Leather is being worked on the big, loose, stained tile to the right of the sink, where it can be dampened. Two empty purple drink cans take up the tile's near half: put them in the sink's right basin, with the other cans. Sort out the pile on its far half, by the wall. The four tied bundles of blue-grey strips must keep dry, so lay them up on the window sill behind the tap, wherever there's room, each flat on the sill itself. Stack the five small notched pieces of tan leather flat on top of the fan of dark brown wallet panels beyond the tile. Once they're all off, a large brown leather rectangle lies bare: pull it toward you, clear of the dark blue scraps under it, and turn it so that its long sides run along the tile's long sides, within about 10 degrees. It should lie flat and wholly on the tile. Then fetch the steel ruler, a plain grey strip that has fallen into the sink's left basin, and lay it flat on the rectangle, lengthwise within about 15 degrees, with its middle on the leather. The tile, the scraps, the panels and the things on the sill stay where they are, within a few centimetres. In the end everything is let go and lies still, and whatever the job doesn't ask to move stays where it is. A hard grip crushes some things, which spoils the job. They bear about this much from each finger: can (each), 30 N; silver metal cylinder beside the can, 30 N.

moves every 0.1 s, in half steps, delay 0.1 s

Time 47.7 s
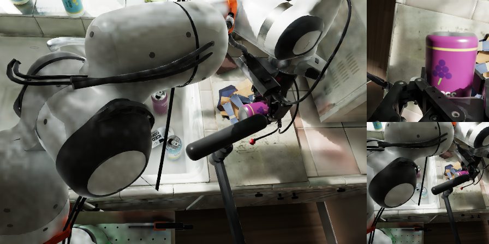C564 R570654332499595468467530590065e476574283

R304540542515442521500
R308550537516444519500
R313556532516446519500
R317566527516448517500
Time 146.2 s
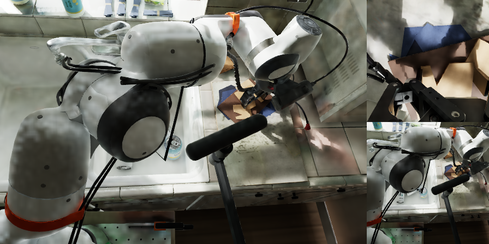C564 R581683359499600498414498450076e482590297

R493454511
R482442543
R474434574
R463436606500498494490
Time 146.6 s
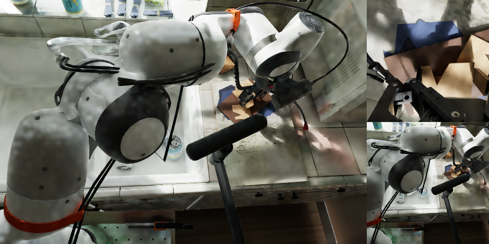C564 R578680359496600498413495450076e482589297

R456442625500498492490
R459454628498498491490
R468466624499498489490
R475480615497498489490
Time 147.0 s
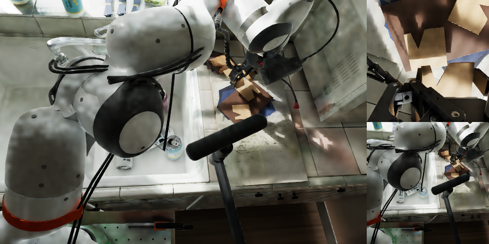C564 R568672375494600500413495451076e480590299

R478490610497498489490
R478502598498498491490
R478510589500498492490
R485526571500498492490
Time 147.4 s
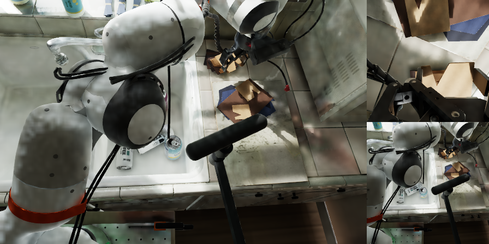C564 R561671388496600499413495451076e480597303

R491536556500498492490
R499542541500498492490
R508542533502498492490
R512534530505498491490
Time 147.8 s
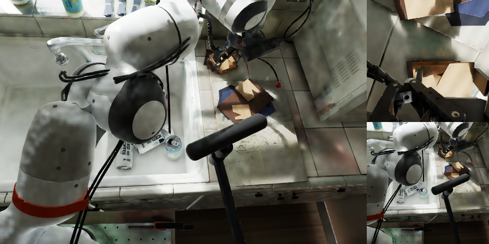C564 R557678393495600497413495451076e480601306

R514528526505498491490
R510520523504498493490
R508514523504498493490
R506506522504498493490
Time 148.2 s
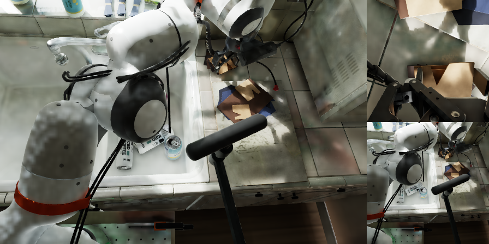C564 R558683394496600497413495452076e480603307

R506500522504496493490
R506498522504496493490
R506496522504496493490
R507496521504496493490
R507496521504496493490
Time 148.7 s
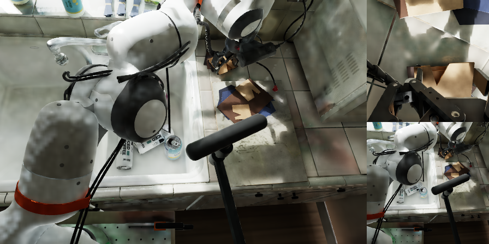C564 R558683394496600497413496452076e480604308

R505498518502498494490
R505498512
R507500506
R510498503
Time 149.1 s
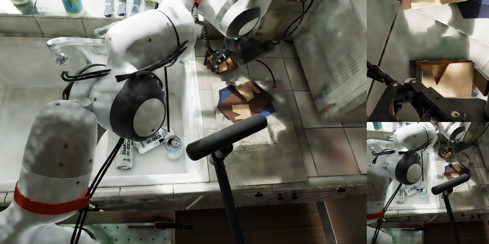C564 R558683396498600499413498451076e480604308

R510498503
R506498502
hold
hold
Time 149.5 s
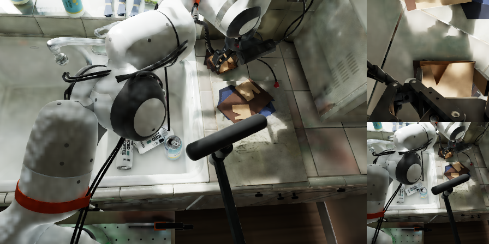C564 R559683397500600499413499451076e480605308

hold
R497498497
R497498497
hold
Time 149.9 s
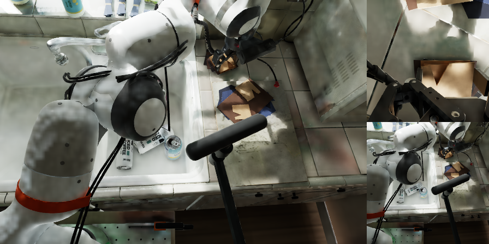C564 R559683397500600499413499451076e480605308

hold
hold
hold
hold
R501500498502500501514
